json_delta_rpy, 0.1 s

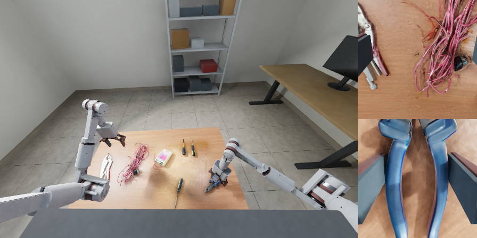R 386 -200 12, 0 0 -100, 74 68 0, 50. L 527 401 188, 1 0 -100, 1 -100 0, 78. Base. Camera 114 0 816, 71 3 -70, 1 -100 -3

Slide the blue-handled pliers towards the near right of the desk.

{"right": {"grip": 0.17}}
